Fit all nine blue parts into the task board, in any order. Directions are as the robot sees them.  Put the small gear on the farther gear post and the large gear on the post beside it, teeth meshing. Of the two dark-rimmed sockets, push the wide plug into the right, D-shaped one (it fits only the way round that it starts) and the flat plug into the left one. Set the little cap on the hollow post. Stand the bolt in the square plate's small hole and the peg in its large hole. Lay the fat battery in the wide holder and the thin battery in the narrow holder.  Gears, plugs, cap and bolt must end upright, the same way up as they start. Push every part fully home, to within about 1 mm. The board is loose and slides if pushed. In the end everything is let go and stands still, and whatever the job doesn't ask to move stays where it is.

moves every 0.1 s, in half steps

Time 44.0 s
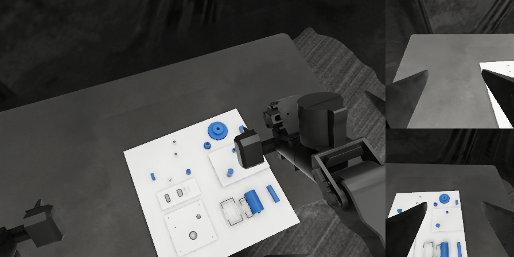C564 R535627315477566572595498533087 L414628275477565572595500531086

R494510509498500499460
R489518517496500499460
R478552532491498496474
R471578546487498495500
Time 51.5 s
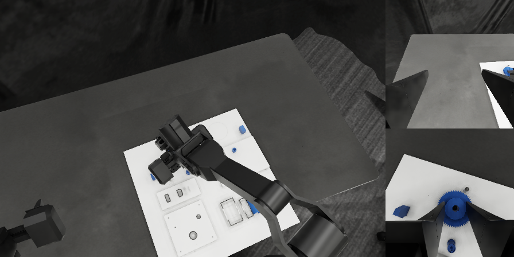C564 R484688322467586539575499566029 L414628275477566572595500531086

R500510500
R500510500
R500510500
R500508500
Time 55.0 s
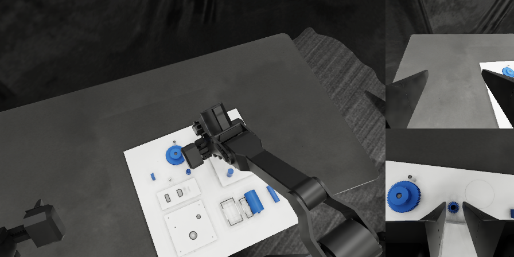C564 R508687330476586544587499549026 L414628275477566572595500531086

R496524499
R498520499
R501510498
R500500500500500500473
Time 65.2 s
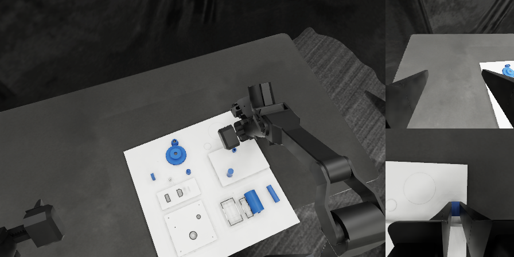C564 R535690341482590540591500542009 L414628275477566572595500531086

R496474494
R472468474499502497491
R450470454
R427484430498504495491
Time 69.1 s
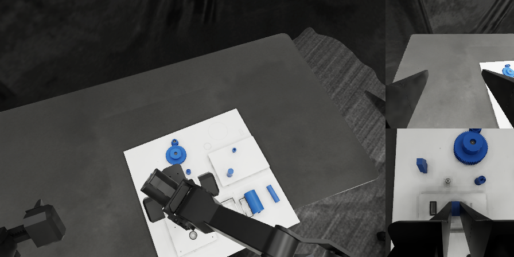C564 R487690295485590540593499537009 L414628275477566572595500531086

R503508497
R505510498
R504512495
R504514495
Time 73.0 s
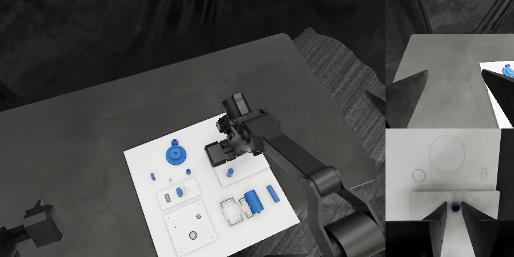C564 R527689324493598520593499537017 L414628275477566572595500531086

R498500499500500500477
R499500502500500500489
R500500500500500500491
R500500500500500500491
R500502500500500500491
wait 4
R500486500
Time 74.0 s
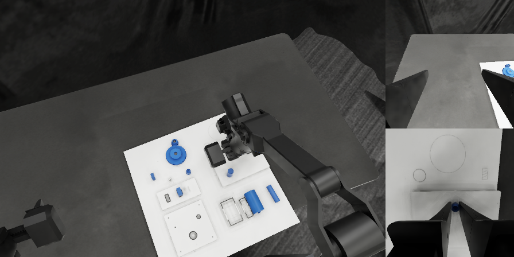C564 R527689323492598520593500537010 L414628275477566572595500531086

R501474498
R497456492498496499491
R492446484496492499491
R471456454495482496491
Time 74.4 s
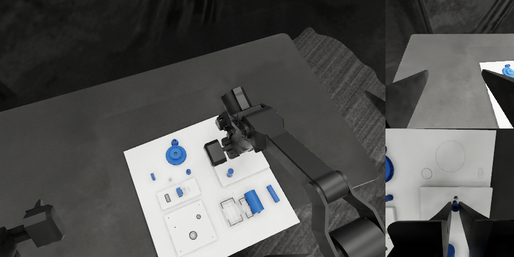C564 R526681321493598518591499540009 L414628275477566572595500531086

R455472426495474496491
R441490405493468495491
R437498395491466496491
R436500392489466496491
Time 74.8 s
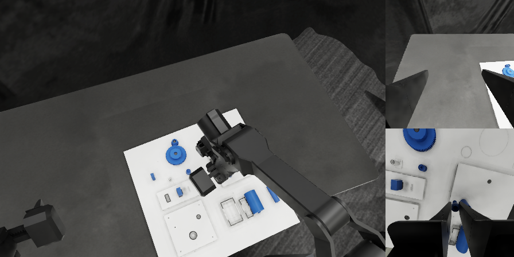C564 R514679302493599511580499560009 L414628275477566572595500531086

R436500392490466494491
R438506397491468494491
R439508400493470497491
R455522426493474497491
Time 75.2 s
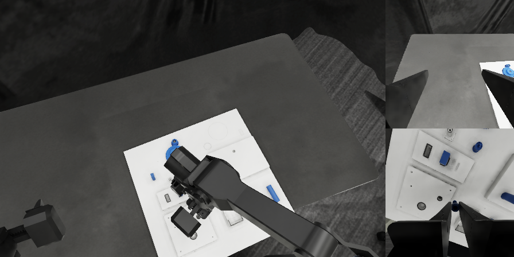C564 R502680282494600504565501576009 L414628275477566572595500531086

R466532445494478498491
R483534474496488499491
R494528489498494499491
R500514500
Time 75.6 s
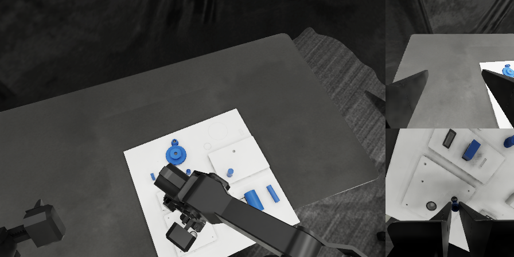C564 R500686277495600501559502581009 L414628275477566572595500531086

hold
hold
hold
R499500502498498499491
R497504501
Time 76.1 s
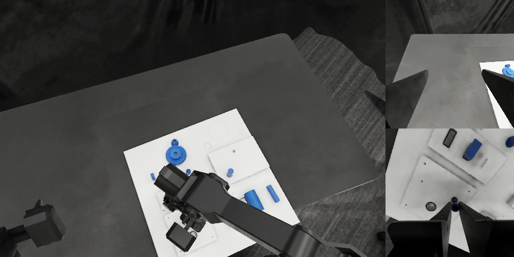C564 R499686277496600500558503581009 L414628275477566572595500531086

R496504500
R500506500
R500506500
R500504500
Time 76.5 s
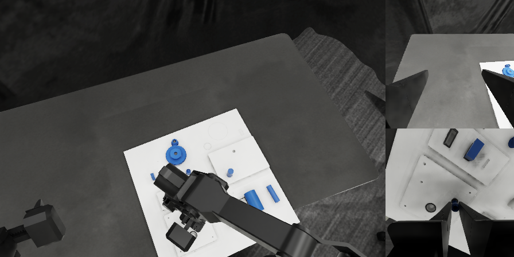C564 R499687277496600500558503581009 L414628275477566572595500531086

R497502501
R497502501
R499504502502500505491
R500504500505500509491
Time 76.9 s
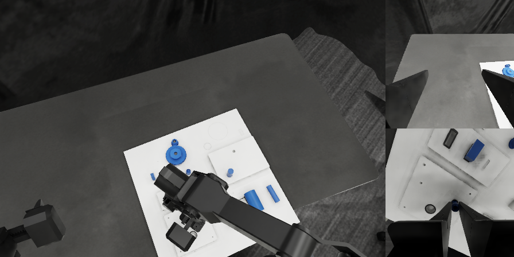C564 R499687277495600500558503581009 L414628275477566572595500531086

R501504496509500515491
R503502499512500518491
R503506499510500513491
R501508498505500509491
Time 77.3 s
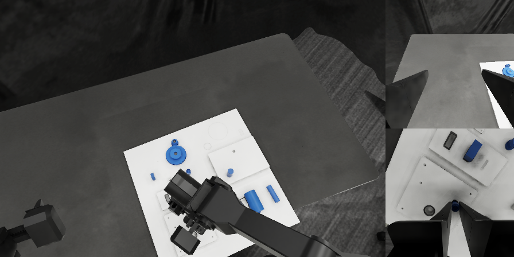C564 R500689277484598508558503581009 L414628275477566572595500531086

R500508500504500506491
R500506500
R501506498
R503508499
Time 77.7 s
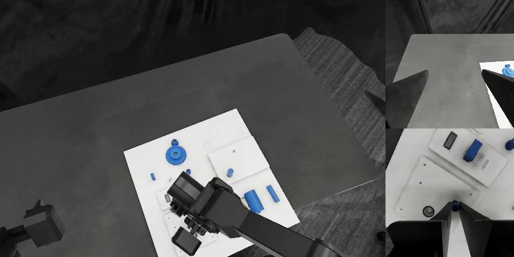C564 R500689277482598509558503581009 L414628275477566572595500531086

R503508499
R500500500
R500500500
hold
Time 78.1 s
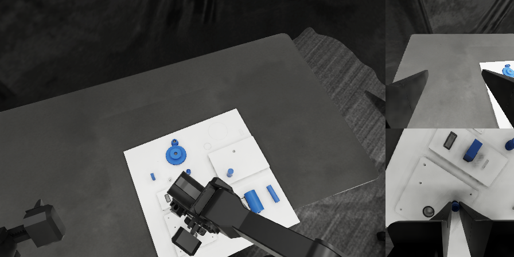C564 R500689277482598509558503581009 L414628275477566572595500531086

hold
hold
R502500501500500500515
R502498501500498500515
R500498500500498500514
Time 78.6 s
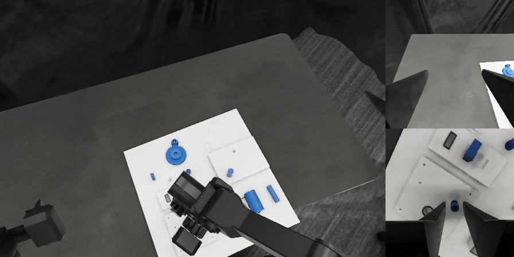C564 R500689277482598509558503582025 L414628275477566572595500531086

R500494500
R501482503
R501472503502502501500
R517470522503512503505
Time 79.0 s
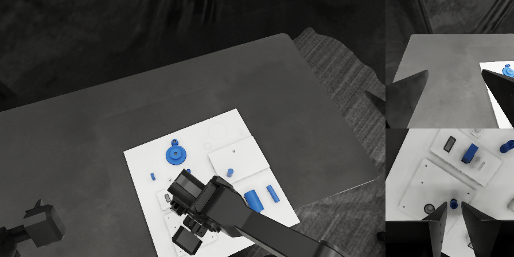C564 R500686278482598510558503581024 L414628275477566572595500531086

R533472541507520505505
R554472569510532506500
R568472583513538505500
R574472590512540507500
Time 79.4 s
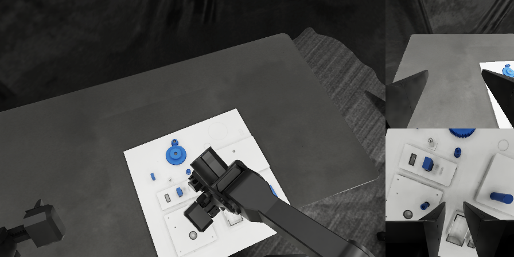C564 R511681291481596520575500567028 L414628275477566572595500531086

R569474586512538507500
R557480573510530506500
R547488560507524503500
R528500537506516502500
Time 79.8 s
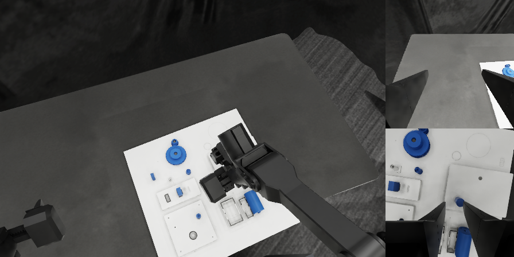C564 R521678304483594529586500552028 L414628275477566572595500531086

R514508519504510501500
R504508506
hold
hold
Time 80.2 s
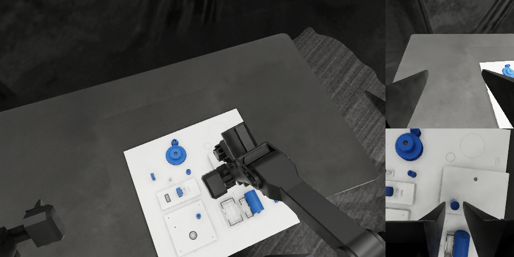C564 R522679306483593531588499548028 L414628275477566572595500531086

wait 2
R500512500
R502526501
R502538501
R499540502
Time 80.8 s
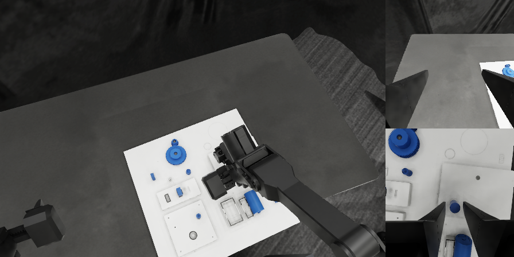C564 R523684306483593532588499548028 L414628275477566572595500531086

R500532500
R500522500
R500512500
R500506500
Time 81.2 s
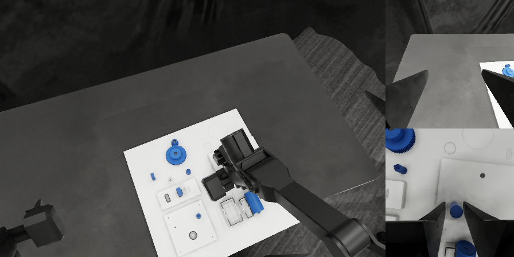C564 R523688306483593532588499548028 L414628275477566572595500531086

R500502500500500500472
R500502500500500500472
R500500500500500500486
R501502498498500499488
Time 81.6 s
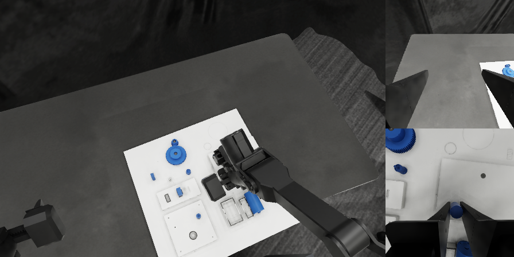C564 R522688306483593532588499548013 L414628275477566572595500531086

R500500500500500500488
R500500500500500500488
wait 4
R500484500
R500468500
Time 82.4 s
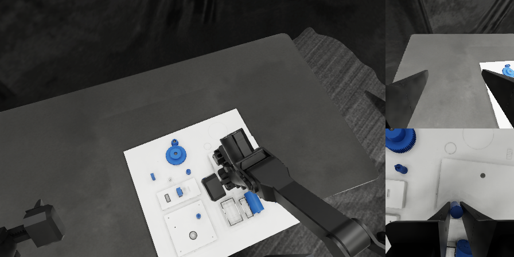C564 R522687306484594531588499548013 L414628275477566572595500531086

R494456489500494500490
R486450477498486499490
R460464443497474497490
R439480415497466497490
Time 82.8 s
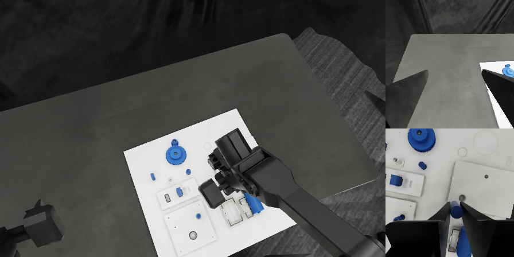C564 R520679301482594528583499556012 L414628275477566572595500531086

R426494395495460496490
R426498390495458496490
R427500391496458494490
R427502393496458494490
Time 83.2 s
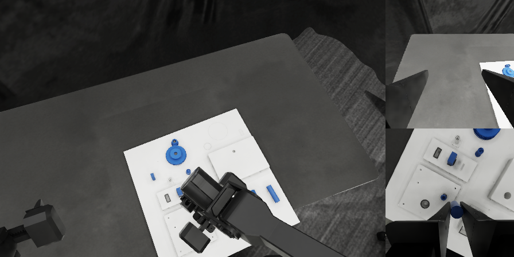C564 R503679277478596518561499580012 L414628275477566572595500531086

R440514413497466497490
R452524431496472499490
R476528464498482499490
R489526485498490499490
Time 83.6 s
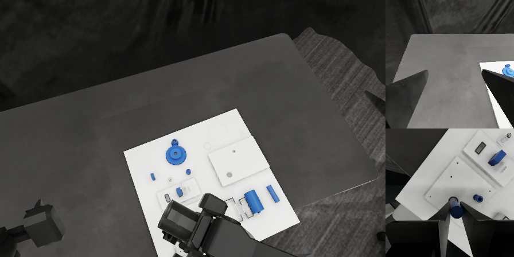C564 R496683265477597513547499588012 L414628275477566572595500531086

R498516499
R498506499
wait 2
R498502499
R496504499500498500490
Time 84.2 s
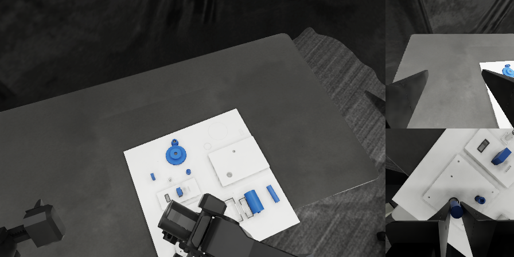C564 R495685265477597512546499589012 L414628275477566572595500531086

R498506499
R500506500
R500506500
R497504501
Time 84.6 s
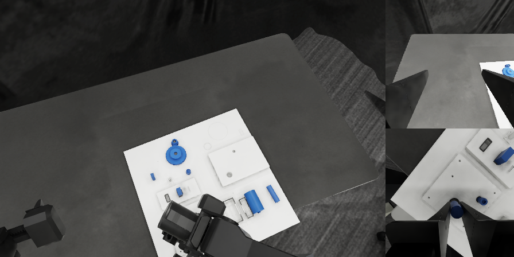C564 R495686265477597512545499589012 L414628275477566572595500531086

R497504501
R497502501
R497502501503500503490
R499502502504500506490
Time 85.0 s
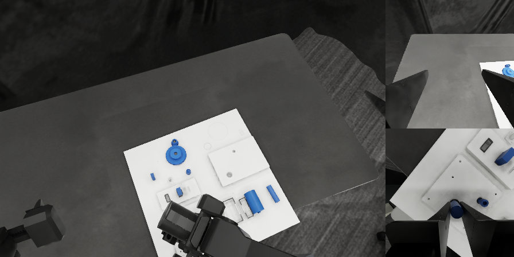C564 R495687265476596513545499589012 L414628275477566572595500531086

R500504500505500509490
R503504499506500511490
R503506499504500510490
R501508498503500508490
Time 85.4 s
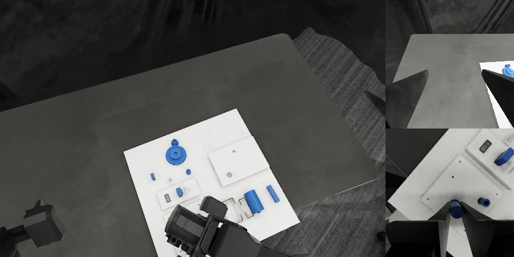C564 R495688265471594516545499589012 L414628275477566572595500531086

R498506499
R501506498
R504508500
R505510498
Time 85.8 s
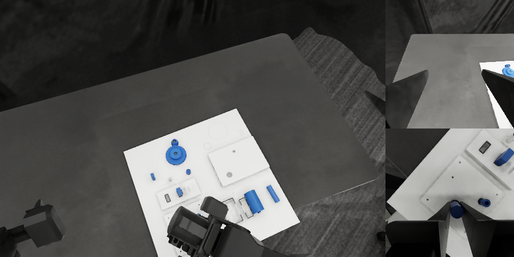C564 R495688265468593517545499589012 L414628275477566572595500531086

R500500500
R500500500
hold
hold
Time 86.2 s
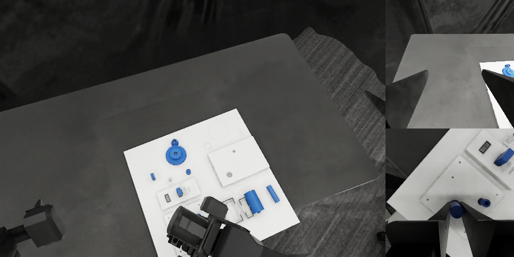C564 R495688265469593517545499589012 L414628275477566572595500531086

hold
R502502501502500501515
R502500501502500501515
R502496501500498500514
R500494500
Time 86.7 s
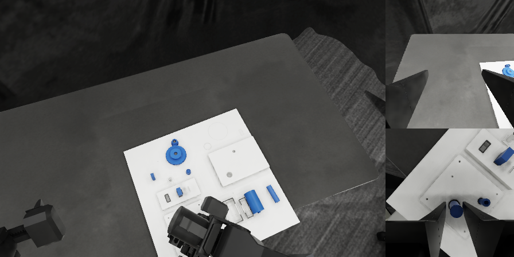C564 R496688265469593517545499589026 L414628275477566572595500531086

R500478500
R500466500
R507458503500504500500
R512456507498508499500
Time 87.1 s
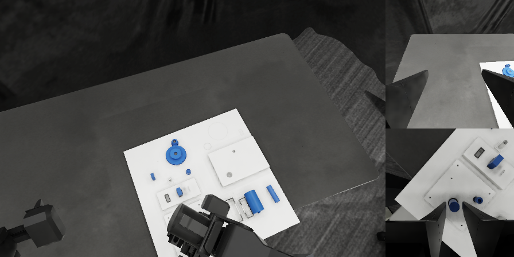C564 R496682266469594517546499589026 L414628275477566572595500531086

R547474523493522495519
R576492537489536491519
R605506549484548485508
R619508552483554484500
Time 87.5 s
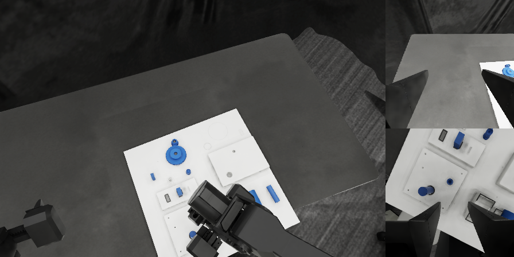C564 R512680273481597516567502574043 L414628275477566572595500531086

R622508556483556484500
R620510555483556484500
R600510547486546488500
R582512537489538489500
